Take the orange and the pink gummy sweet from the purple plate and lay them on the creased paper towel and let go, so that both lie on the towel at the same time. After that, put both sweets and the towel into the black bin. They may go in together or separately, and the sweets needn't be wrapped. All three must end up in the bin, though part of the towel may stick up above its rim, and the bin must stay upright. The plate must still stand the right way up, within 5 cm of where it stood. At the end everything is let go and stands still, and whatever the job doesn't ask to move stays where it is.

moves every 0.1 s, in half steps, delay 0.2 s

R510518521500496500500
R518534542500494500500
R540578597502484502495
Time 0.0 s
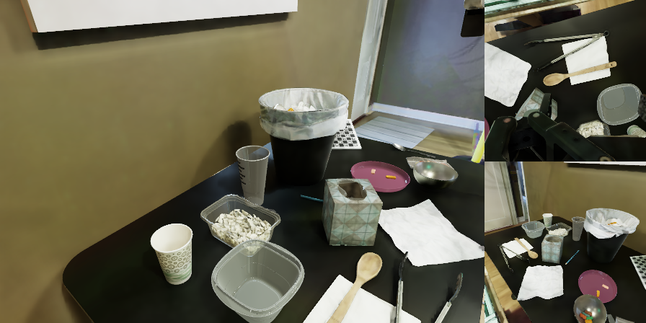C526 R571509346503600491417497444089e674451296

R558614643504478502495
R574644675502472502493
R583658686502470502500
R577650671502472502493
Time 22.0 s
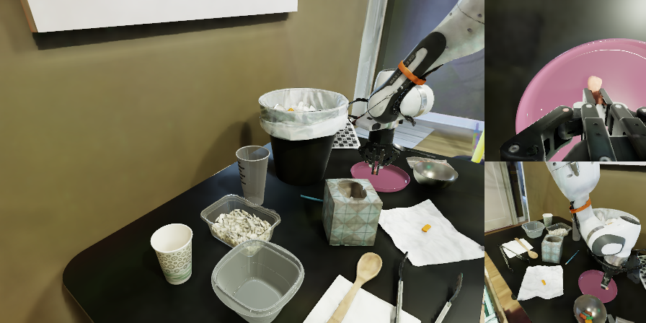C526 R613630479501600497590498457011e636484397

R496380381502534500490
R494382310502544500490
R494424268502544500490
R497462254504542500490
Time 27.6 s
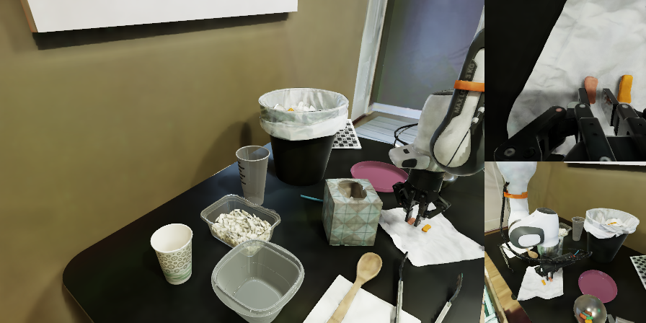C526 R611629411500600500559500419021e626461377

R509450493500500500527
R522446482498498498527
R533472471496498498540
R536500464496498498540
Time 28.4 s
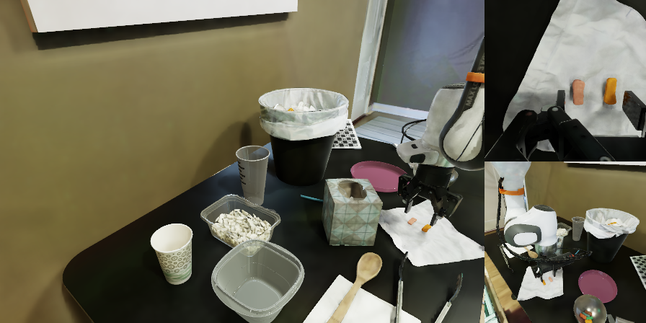C526 R614627409500600500558500419073e628459375

R500512500
R500504504
R498500504
hold
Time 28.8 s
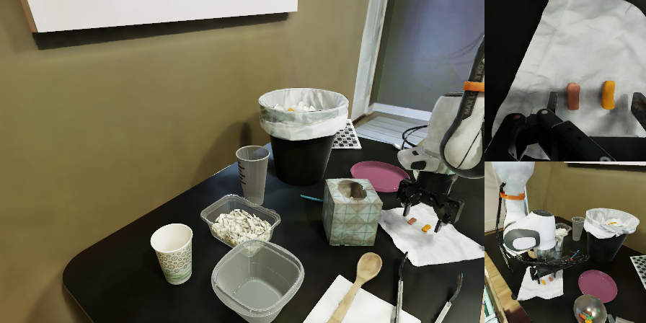C526 R614629408499600500558500419078e627462377

hold
hold
hold
hold
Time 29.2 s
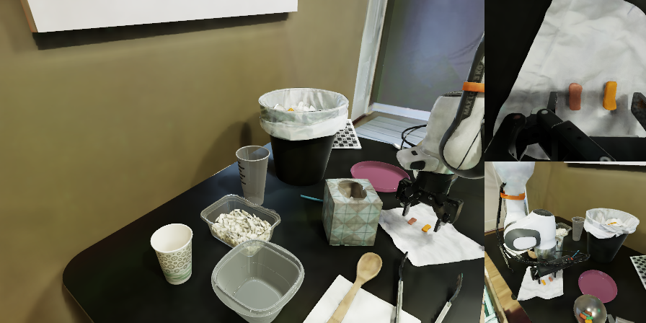C526 R614629409500600500559500419078e626462377

hold
hold
hold
hold
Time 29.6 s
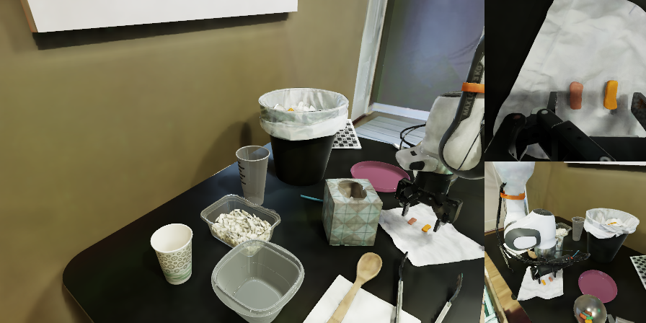C526 R614629409501600501559500420078e626462377

hold
R500502500498500500460
R500502500498500500460
R500500500498500500460
R500500498498500500460
R502500498498500500460
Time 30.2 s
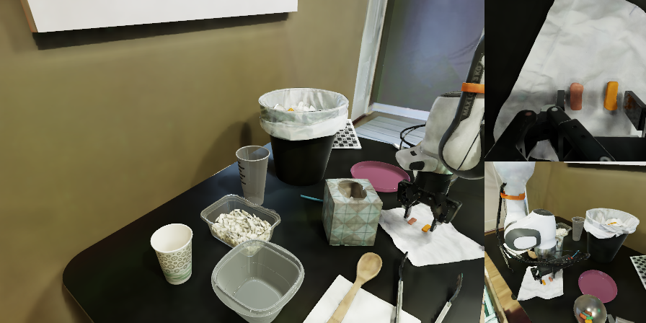C526 R614629409501600501559500420054e626462377

R500500500500500502460
R498502504500500502466
R498502502500500502477
R500506500500500502484
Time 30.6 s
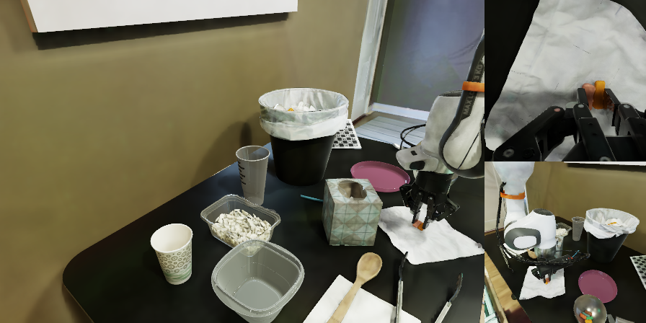C526 R614629409501600500560500420016e626461377

R503508494498500502489
R503506494498500502489
R503506494500500500489
R503506494
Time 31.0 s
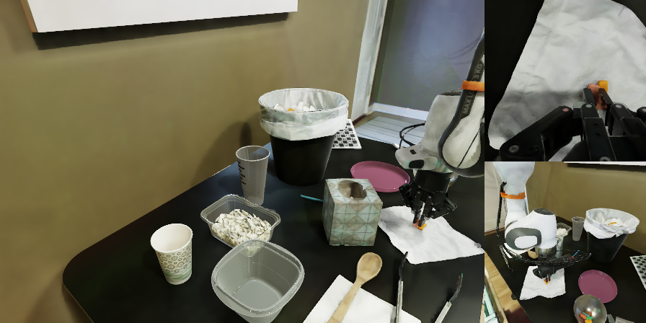C526 R614629410500600500560500420011e626461377

R503506494
R503506494
R503506494
R500476496500502500490
R500448496
R493376505500508500490
R484308514500512500490
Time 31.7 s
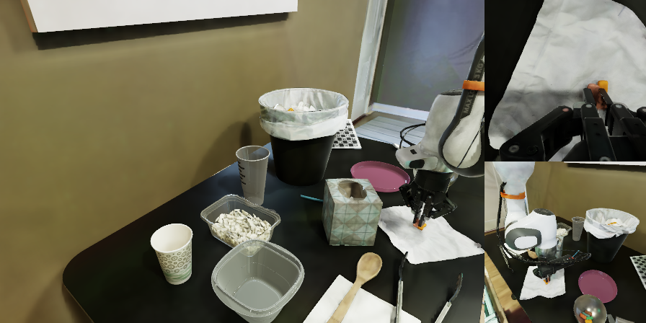C526 R614628410500600500559500419011e629457372

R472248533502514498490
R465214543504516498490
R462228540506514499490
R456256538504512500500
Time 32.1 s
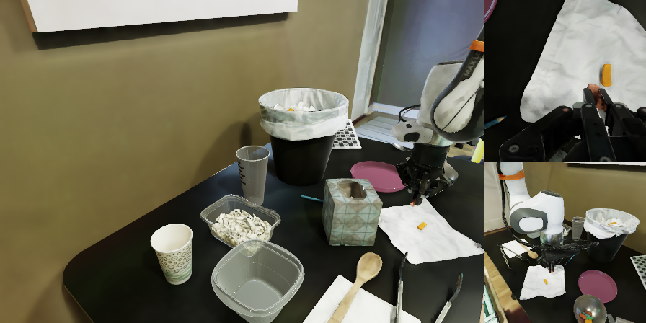C526 R609605416500600498554498416004e635449357

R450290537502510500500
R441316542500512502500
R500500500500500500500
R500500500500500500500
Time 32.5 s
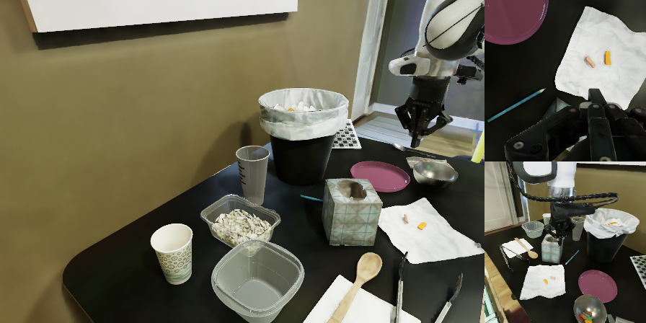C526 R605571425502600501551500414000e640440334

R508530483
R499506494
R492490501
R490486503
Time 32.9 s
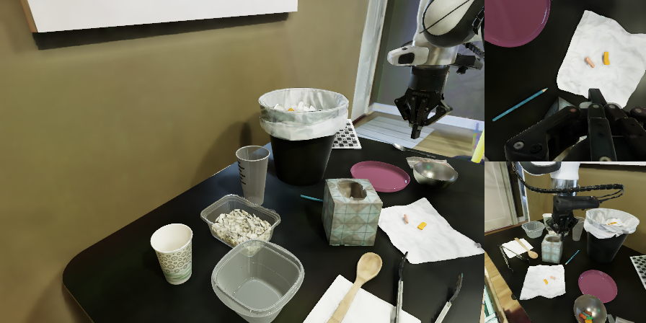C526 R606573424503600499551498414000e640440333

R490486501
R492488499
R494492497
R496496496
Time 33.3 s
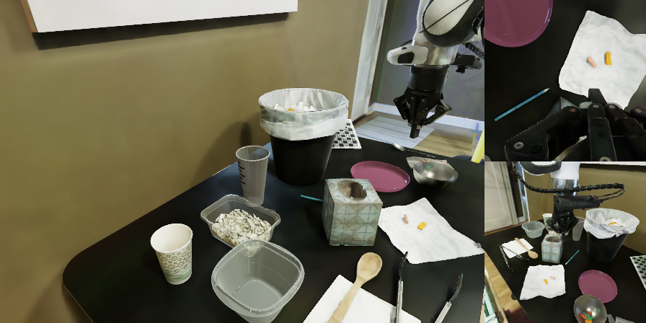C526 R605571425503600501551500414000e640440333

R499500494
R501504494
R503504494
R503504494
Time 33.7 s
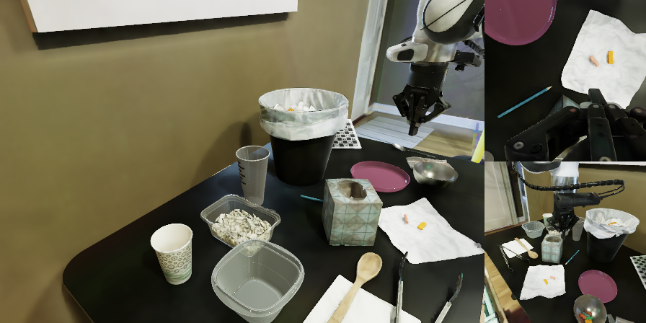C526 R605571425502600502551500414000e640440332

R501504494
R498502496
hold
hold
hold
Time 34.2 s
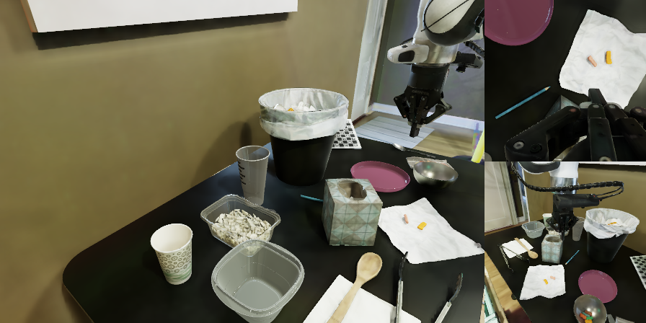C526 R605571425503600501551500414000e640440332

R499526494500486502514
R501554488500472502500
R503624474500436502509
R506686464500406502500
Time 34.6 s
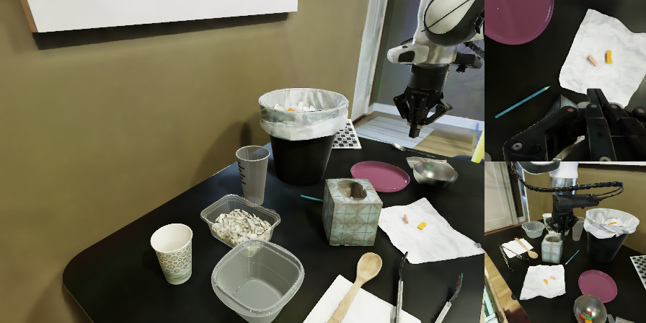C526 R605574423502600502557501418014e640441336

R510734459498388502509
R511758457496380500511
R507730473494406499515
R501696488494432499508
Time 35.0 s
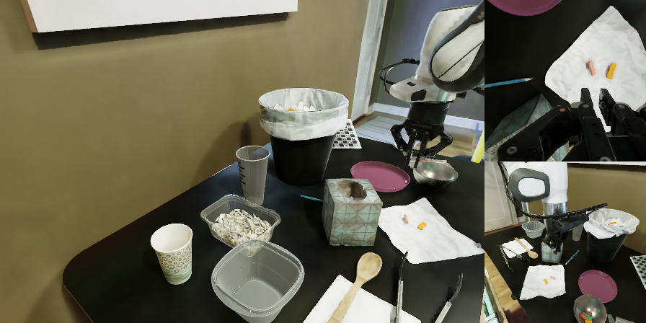C526 R606598417500600504587502451024e636445348

R495634506496470500505
R492582523498498500500
R489540527
R491516525
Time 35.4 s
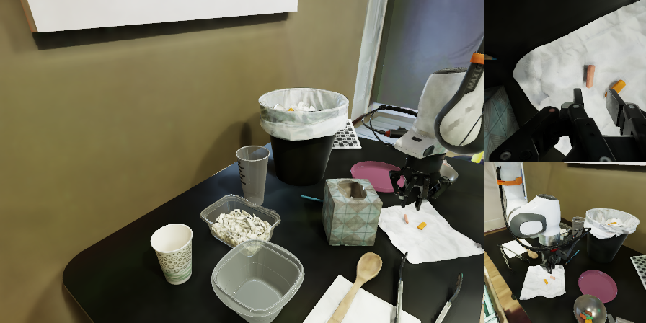C526 R607621413499600501596502471031e630454369

R494508519
R497508512
R497508508
R497510506
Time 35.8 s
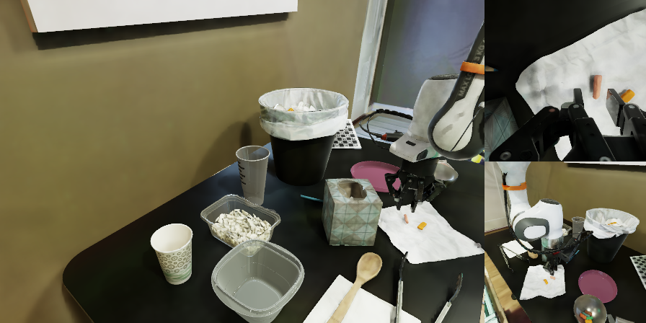C526 R606621416498600502595502469031e629457372

R497510506
R500510504
R500510502
R500508500
R500506500
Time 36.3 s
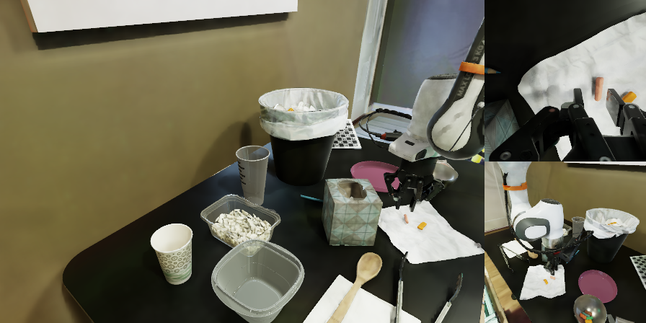C526 R606622417498600502595502469031e629457373

hold
hold
hold
hold
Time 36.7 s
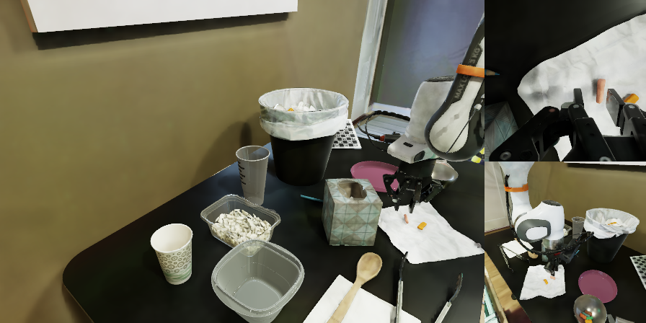C526 R606623417499600502595502469031e628458374

hold
hold
hold
hold
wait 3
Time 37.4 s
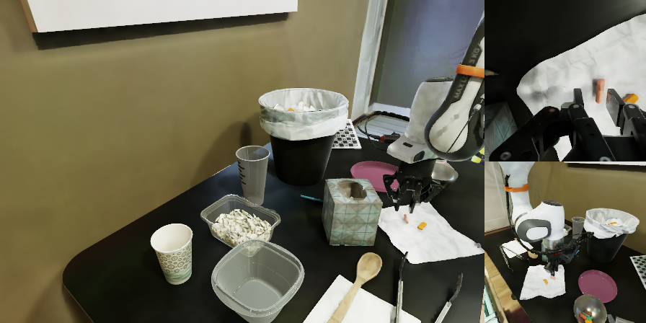C526 R606623417499600501595501469031e628458374

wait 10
R504506496
R508510497498500498500
R511512495
R508518497
R504524496
